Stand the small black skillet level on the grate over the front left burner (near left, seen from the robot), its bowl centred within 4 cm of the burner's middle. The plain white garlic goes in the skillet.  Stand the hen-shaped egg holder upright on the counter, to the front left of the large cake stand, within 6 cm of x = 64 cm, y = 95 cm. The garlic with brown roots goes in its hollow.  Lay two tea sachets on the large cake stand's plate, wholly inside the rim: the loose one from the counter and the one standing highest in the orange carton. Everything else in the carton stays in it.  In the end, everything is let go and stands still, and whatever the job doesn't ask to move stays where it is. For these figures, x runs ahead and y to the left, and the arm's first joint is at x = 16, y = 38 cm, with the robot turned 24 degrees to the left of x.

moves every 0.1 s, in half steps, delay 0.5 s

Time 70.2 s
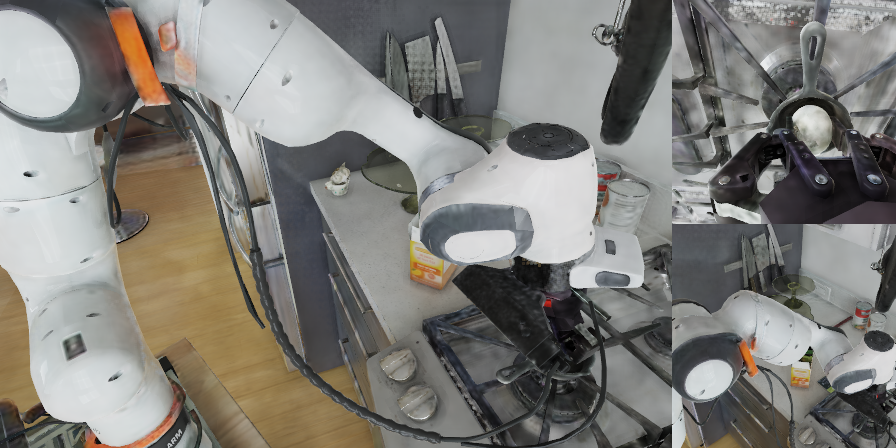C533 R570622347523597508464500593042e449508345

hold
hold
hold
hold
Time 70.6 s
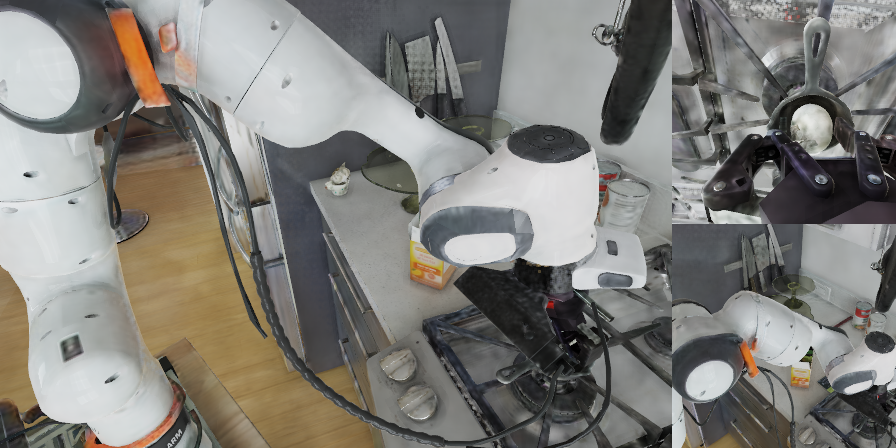C533 R571622347524597509463500593055e449508345

hold
hold
hold
hold
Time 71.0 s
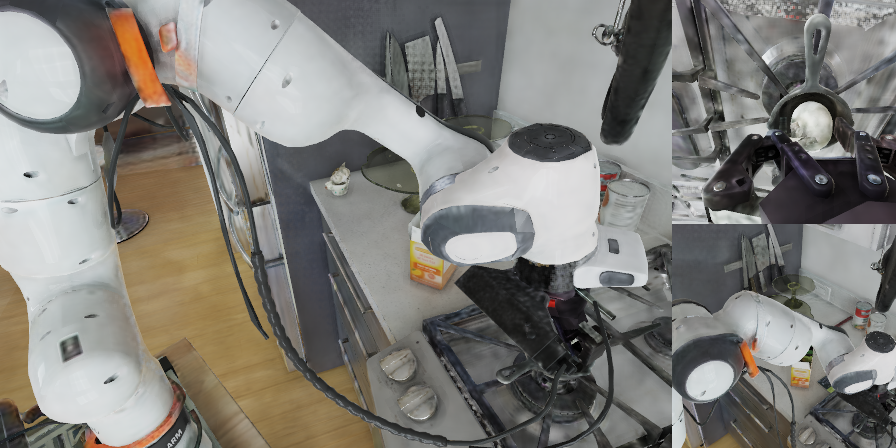C533 R572622347524596510462500593056e449508345

hold
hold
R496474498
R492448496
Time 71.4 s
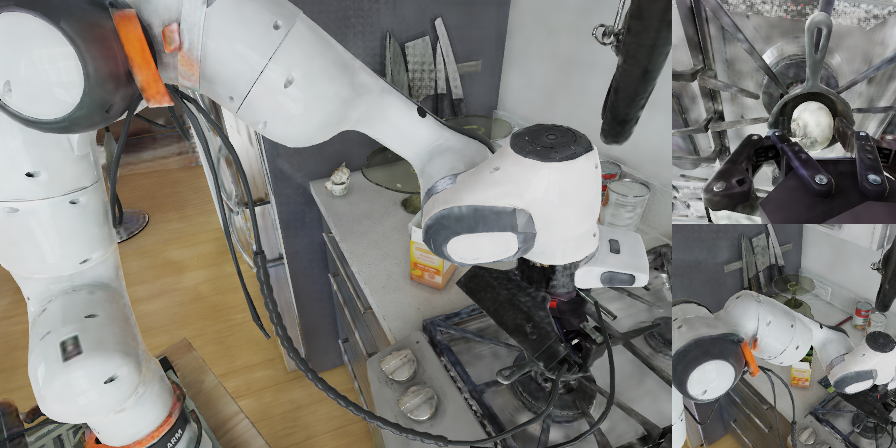C533 R572622347524597510462500593056e449508345

R487406494498492501530
R478372493496484501530
R471346495494472502528
R467338500494464502519
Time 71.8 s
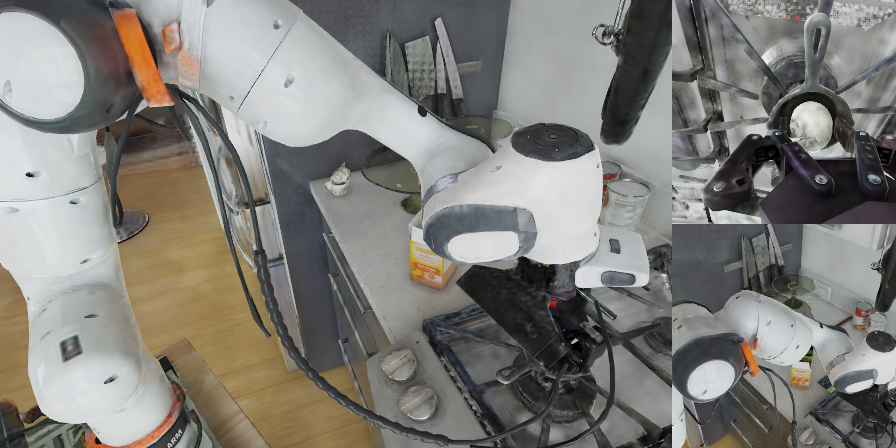C533 R572622347523597510462500593056e449508345

R465340509492454503511
R468346516491450504500
R470356534488448503500
R475364550488446503500
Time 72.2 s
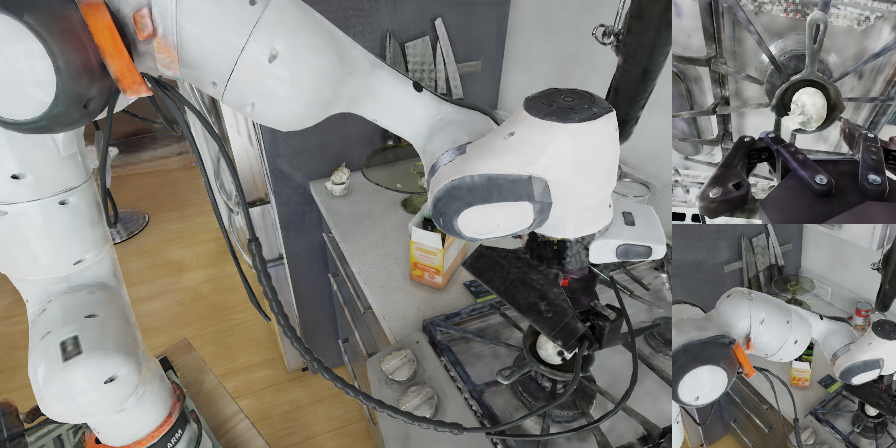C533 R572611347522597510457501590071e445506342

R479384578485446503500
R482402596485446503500
R489446600485452503500
R496484596487458502500
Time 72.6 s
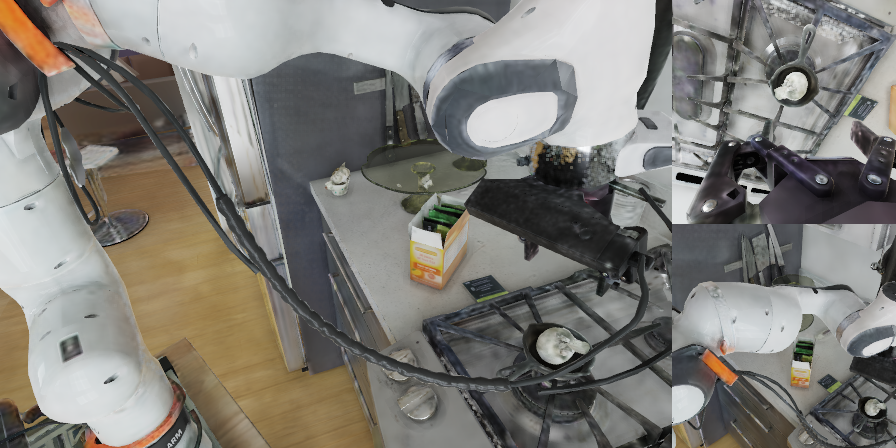C533 R568586349518598513438501579086e437503337

R502514587484462501500
R506542575485464503500
R509558568487464502500
R510568563487464502500
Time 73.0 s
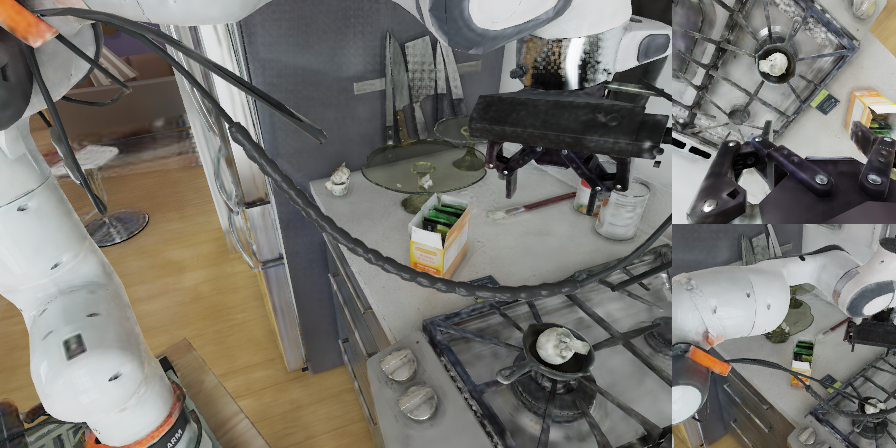C533 R563567361513598514419502559086e435503337

R510550541490476499500
R515554538493476497500
R514560536494472494500
R513572542494468494500
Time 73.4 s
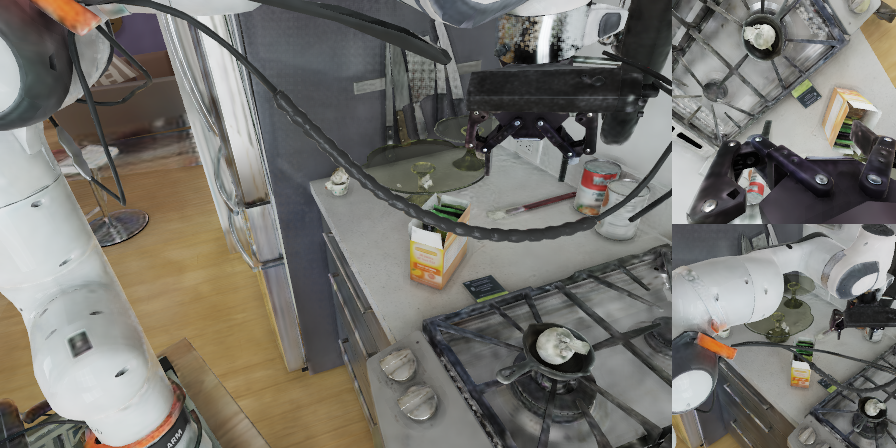C533 R561569377508599511408503539086e438504342

R510560534495476496500
R506570532496476498500
R507578529496472498500
R505588530496468498500
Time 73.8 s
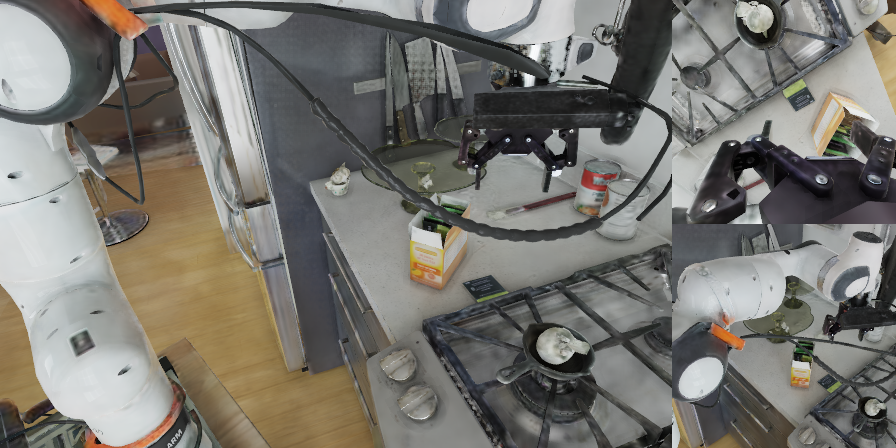C533 R561577383504600508404502527086e442505346

R504570524498476497500
R503574522498476497500
R503578519498472497500
R503586519498470497500
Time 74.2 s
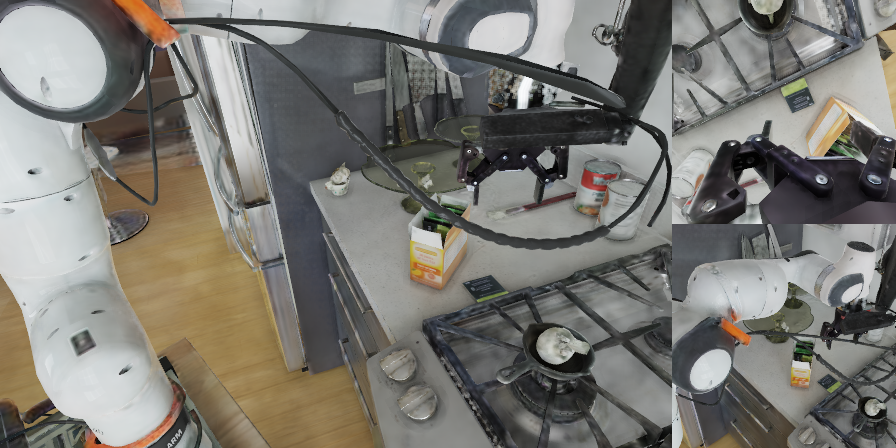C533 R562587388502600506401501514086e445507349

R503570515498476497500
R502566513498478497500
R502558511499480496500
R503552508499480496500
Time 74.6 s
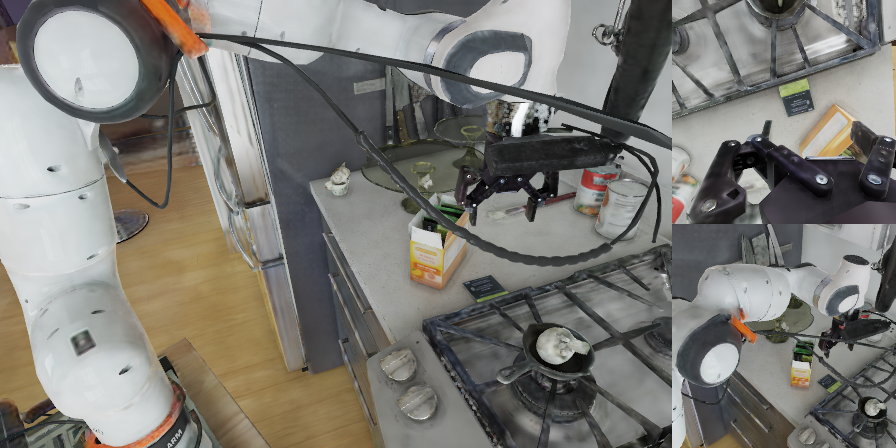C533 R562598391500600503400500500086e449509353

R502548506499484496500
R502540506499486496500
R502532506501488494500
R502526503502490496500
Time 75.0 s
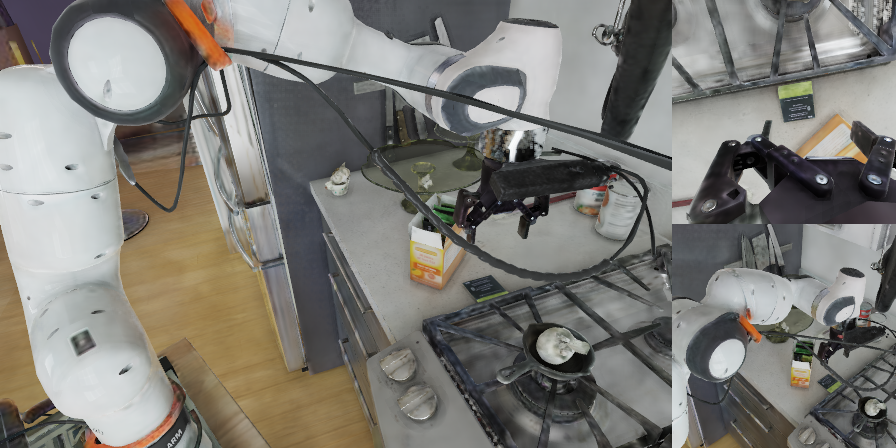C533 R562609392499600501401499488086e452511355

R502524503502492496500
R502522503502492496500
R502524503501492494500
R502524503501492494500
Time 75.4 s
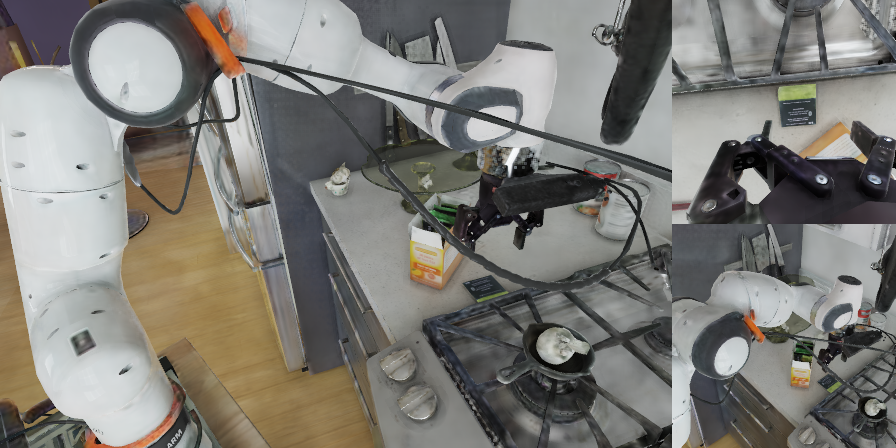C533 R562616393498600500402498479086e454513357

R502518503501494494500
R501512502501496494500
R501508502
R501506502
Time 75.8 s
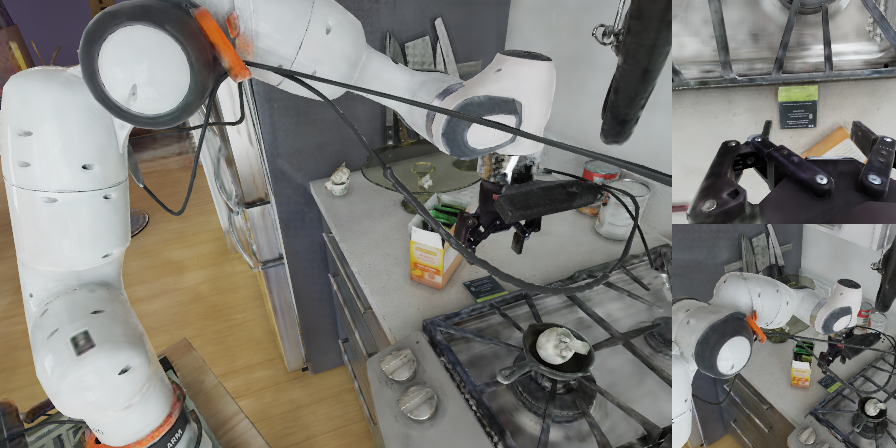C533 R562618393498600499403497476086e455514358

R503504501
R501504502
hold
hold
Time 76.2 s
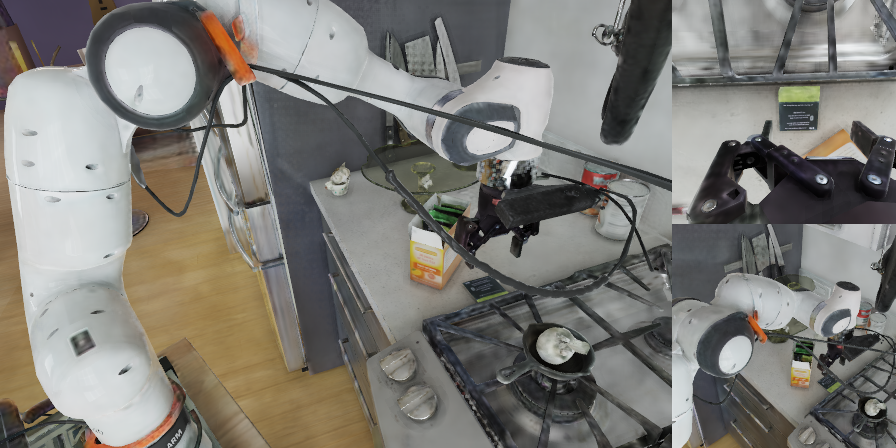C533 R562620393498600499404497474086e455514359

R496498498
R496494498
R496492498
R496494498
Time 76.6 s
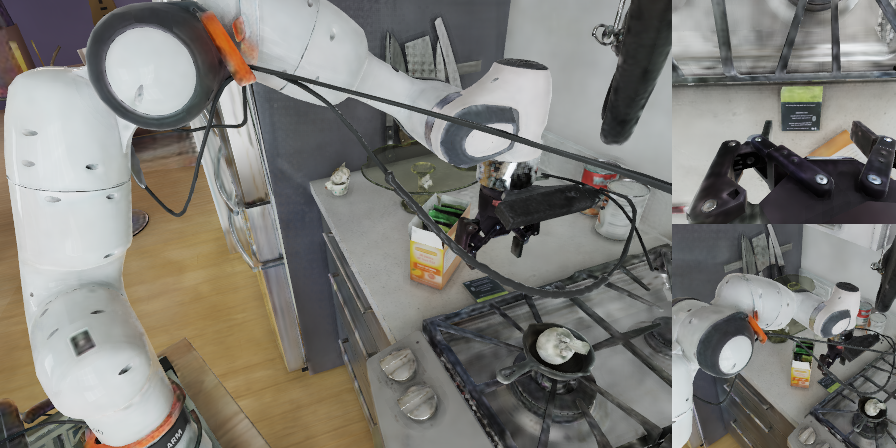C533 R563621394499600499404499473086e455514359

R498496497
hold
hold
hold
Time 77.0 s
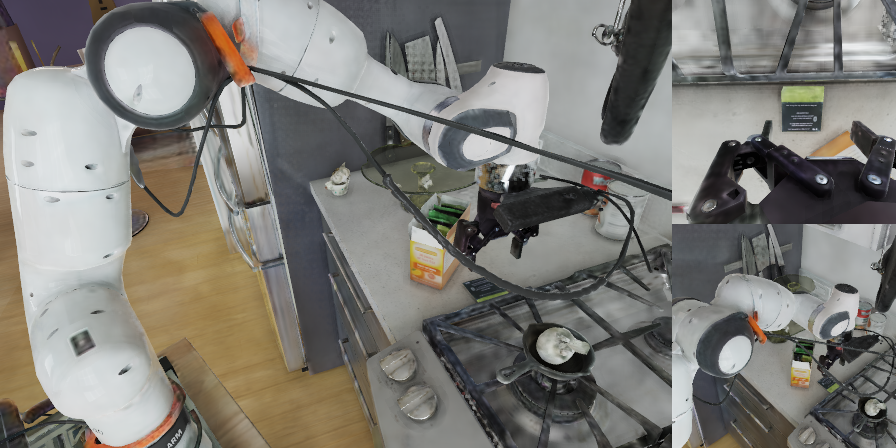C533 R563622394500600500404500473086e455514359

hold
hold
hold
R503524501
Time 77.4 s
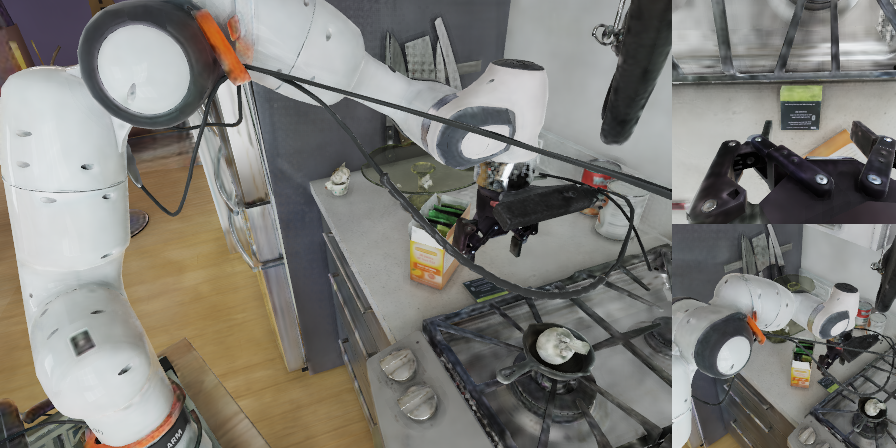C533 R562621394500600500404500473086e454513358

R504546499500502500500
R506566498
R509574499
R511562502
R511552505
R510542508
R508536509
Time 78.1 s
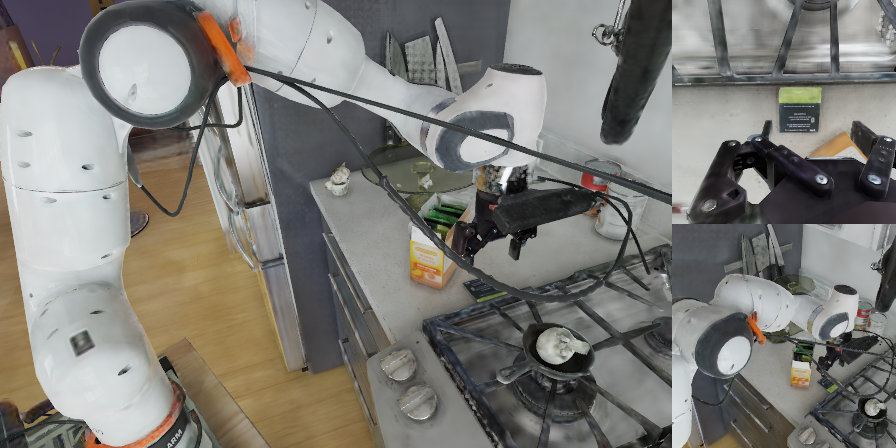C533 R562623393500600500404500473086e455514358

R508528509
R508526509
R508524509
R507524507
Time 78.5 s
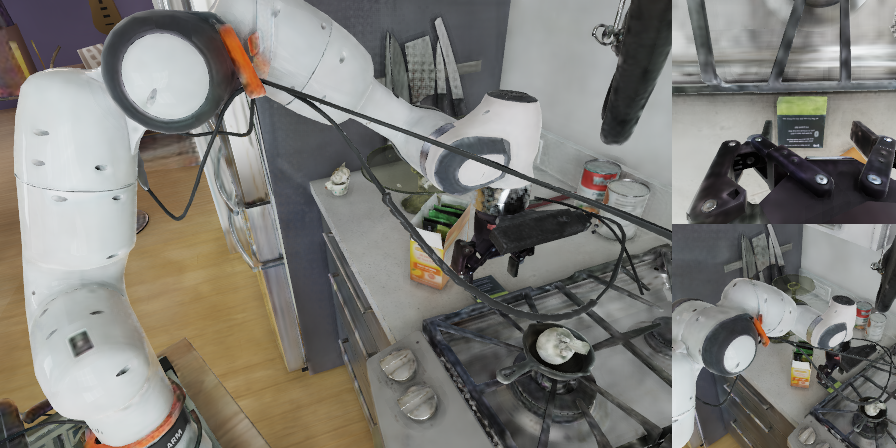C533 R562632392500600498404500473086e457516360

R507526507
R507528507
R507524507
R508520509
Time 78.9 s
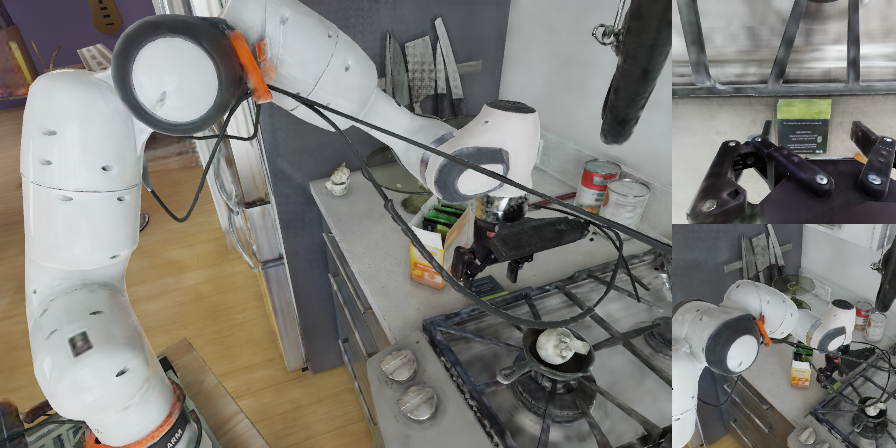C533 R562635392500600498404500473086e459517361

R508514509
R508510509
R507508507
R507508507
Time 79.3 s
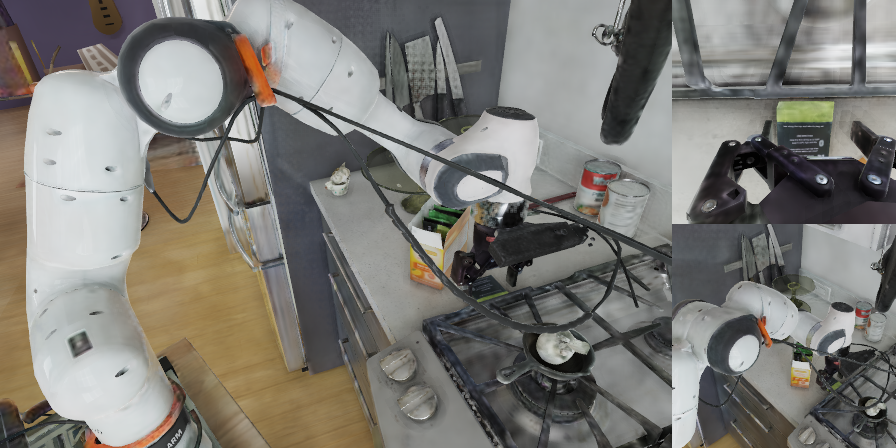C533 R562638392500600498404500473086e459518361

R506508506
R506506506
R505502504
R507500503
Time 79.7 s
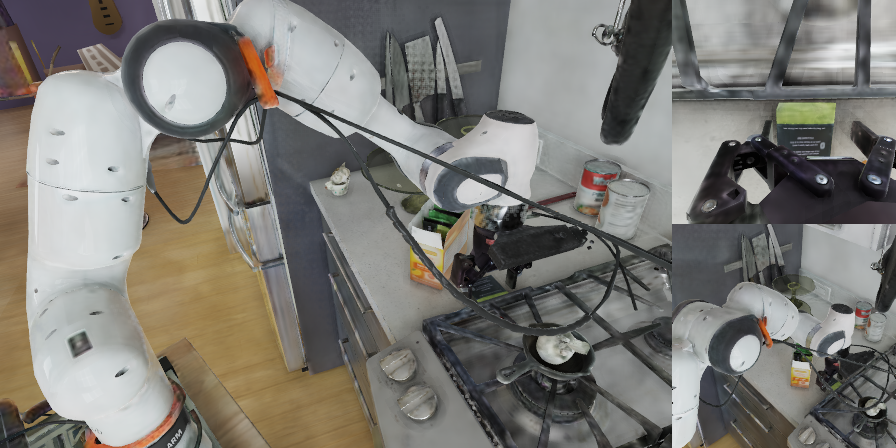C533 R562639392500600498404500473086e460518362

R506498501
R504496502
hold
hold
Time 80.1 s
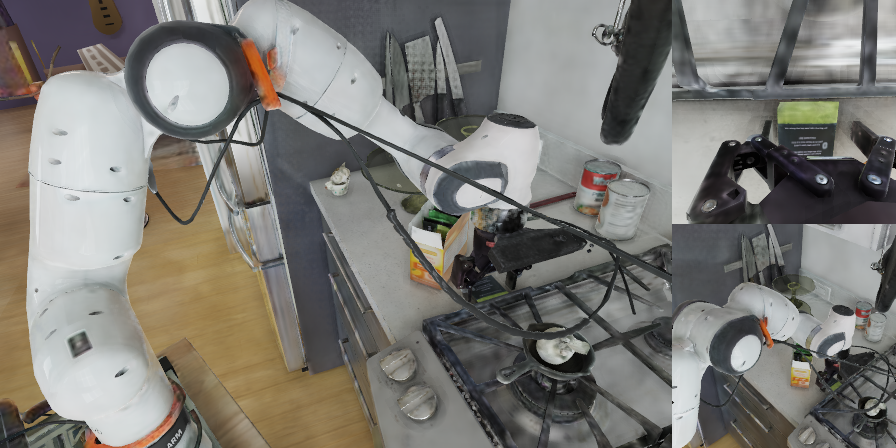C533 R563640393500600500404500474086e460519362

hold
R499500498499502503460
R499500498499502503460
R498500497499502503460
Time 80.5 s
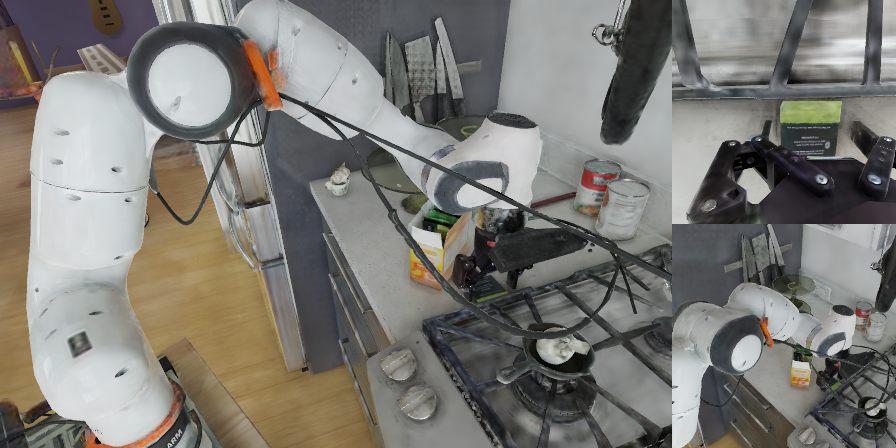C533 R563640393500600500404500474086e461519362

R496500498499502503460
R498500497500502500460
R496502498500502500460
R496504498500502500460
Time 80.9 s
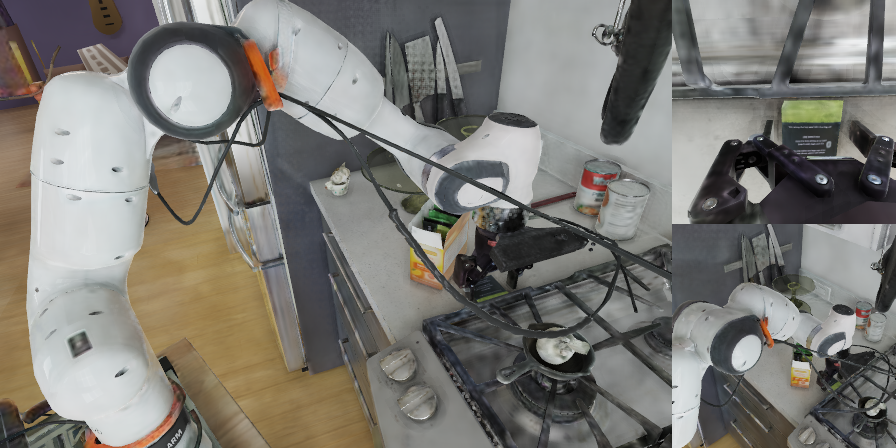C533 R564640393501600500404501474079e461519362

R496504498500502500460
R496504498500500500460
R496504498
R496504498
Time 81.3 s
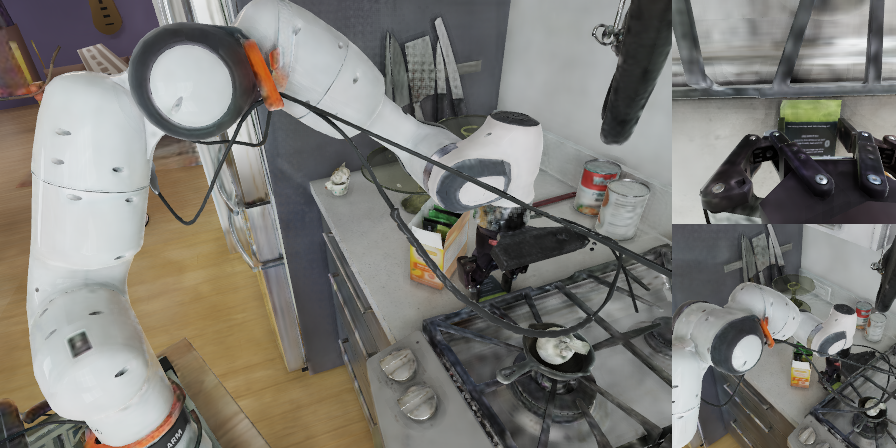C533 R564639393500600500403500474059e461519362

R496504498
R496504498
R496488498
R496472498
R496448498
R496426498
R497418499
R498420501
R497440499
R499460498
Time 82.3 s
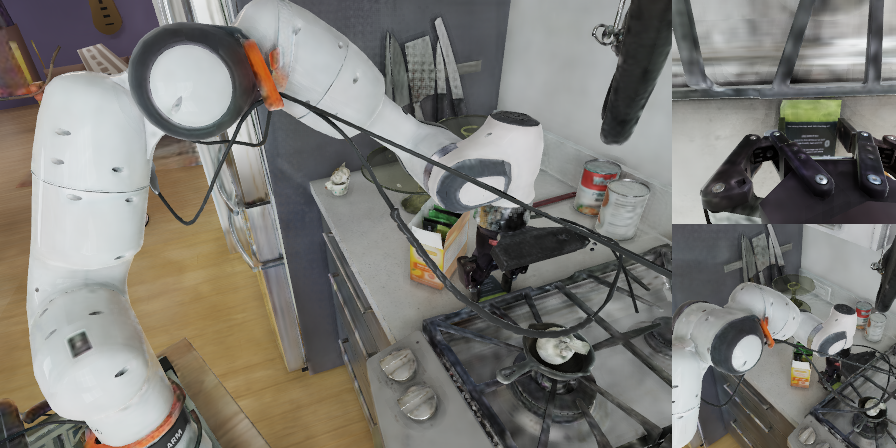C533 R564639393500600500403500474058e460519362

R499474498
R501480497
R501482497
R501482497
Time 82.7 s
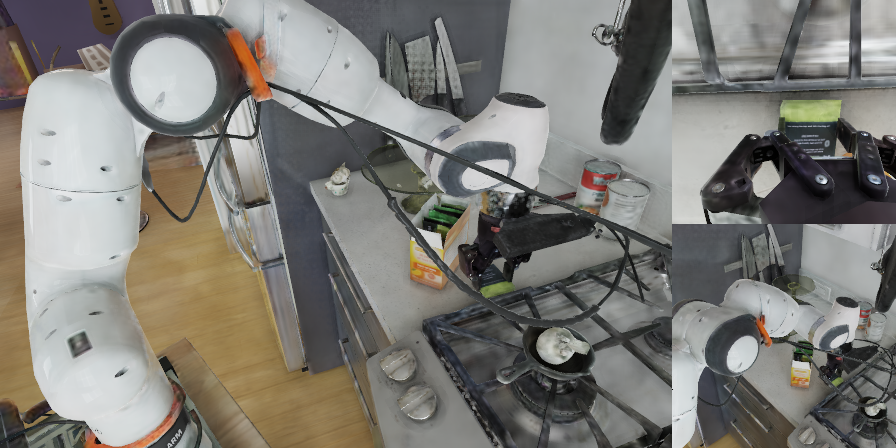C533 R563631393499600502403500474058e458517360

R500482500
R498484501
R498488504
R498496504
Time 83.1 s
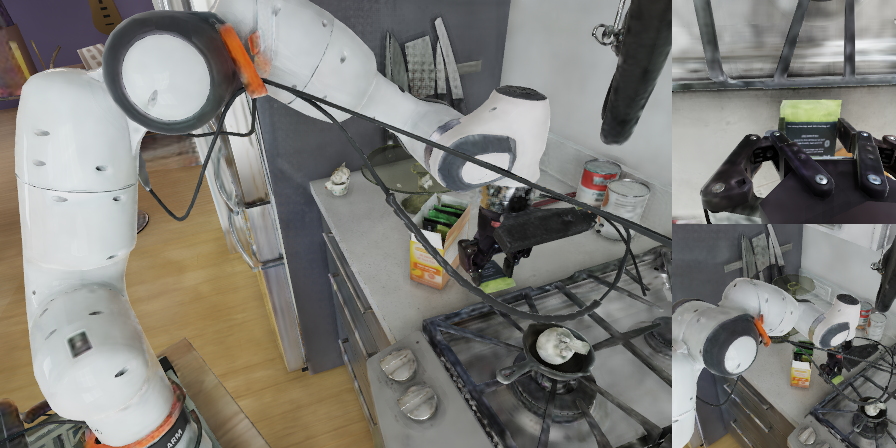C533 R563630393499600502403500474058e458516359

hold
hold
R499504498
R501504497
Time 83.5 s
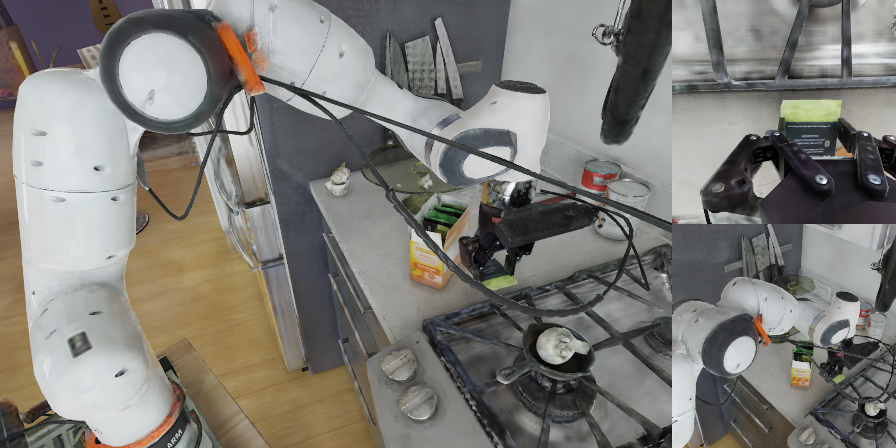C533 R563627393500600500403500474058e457515359

R501504497
R501504497
R501504497
R500504500
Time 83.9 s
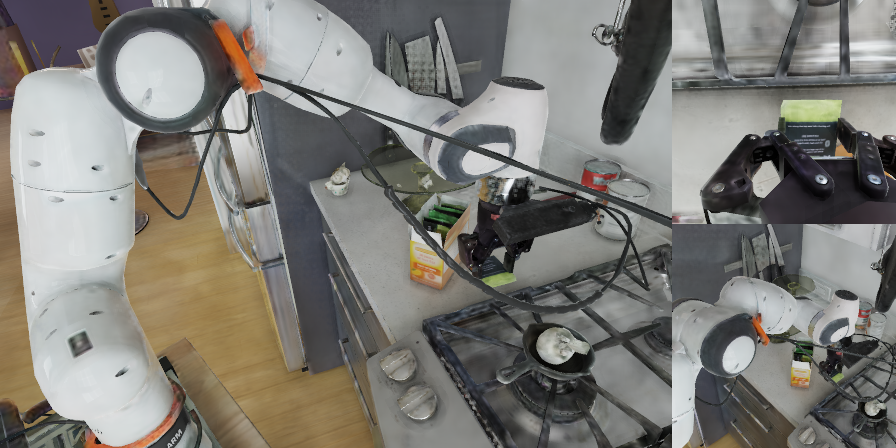C533 R563627393500600500403500474059e457515359

R500504500
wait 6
R500474500
R500448500
R500404500500504500490
R499366503500508500490
R497340509500524500490
R493332514500536500490
R485338532500546500490
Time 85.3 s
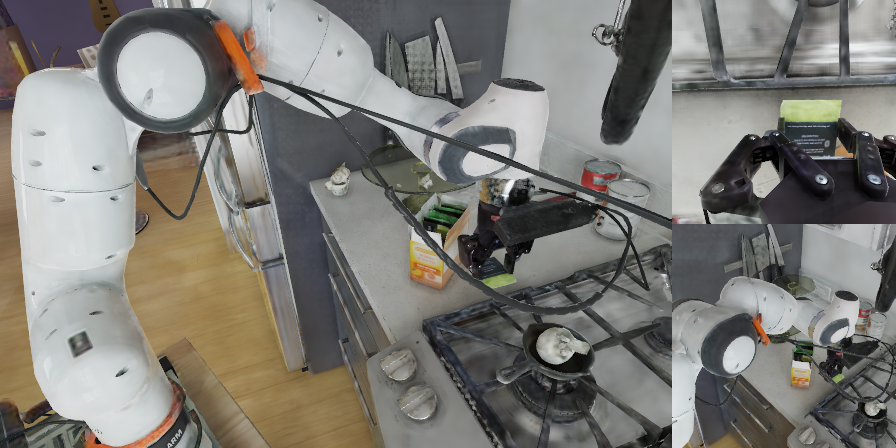C533 R563627393500600500403500474059e456515359

R480350546500550500490
R471372572500552500490
R465390592498552501490
R464422598498548501490
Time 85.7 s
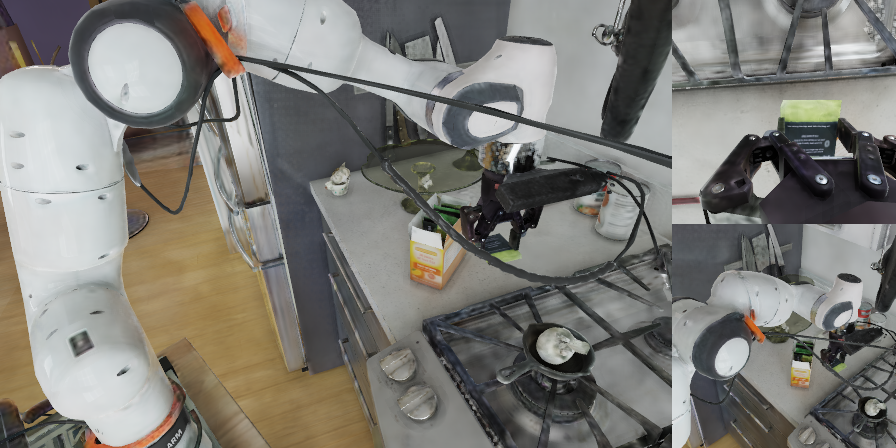C533 R563607394500600500401500483059e452512356

R465448597498542501490
R469466592497538499490
R483480561497526499490
R486490562497526499490
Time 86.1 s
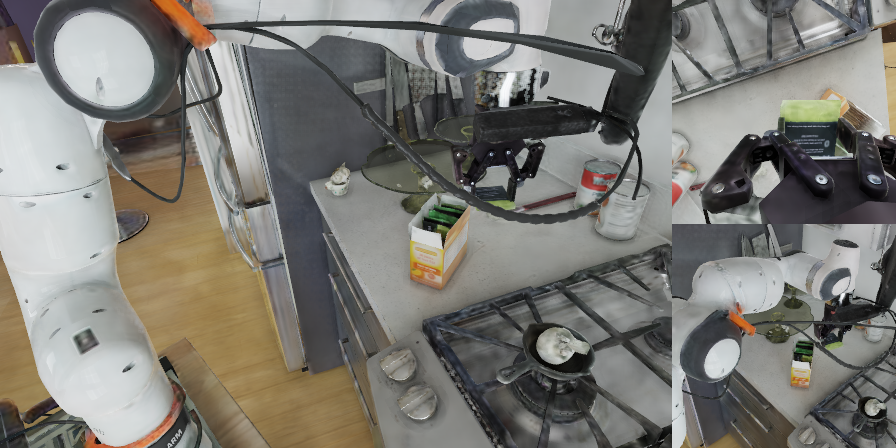C533 R560588401500600501400500506059e448510355

R485496568498528501490
R477498582498532501490
R483498566498524501490
R481504573498526501490
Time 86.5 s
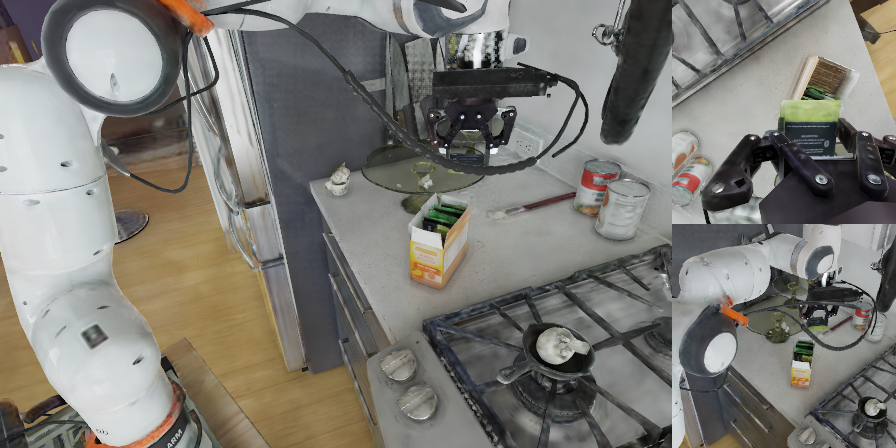C533 R552579417500600501404500528059e446510358

R480508575498528501490
R477510585498532501490
R482508567498524501490
R481512570499524503490
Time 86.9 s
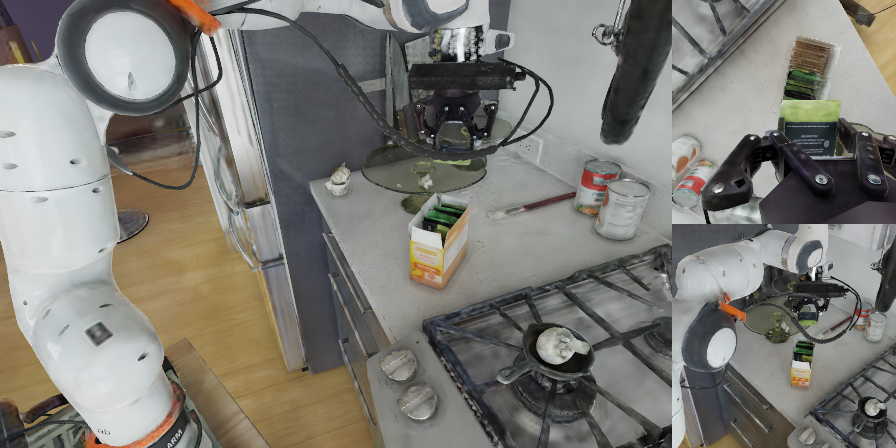C533 R549579425500600500408500540059e446511361

R481516573501528502490
R476518583501532502490
R481514570501524502490
R480518575501524502490
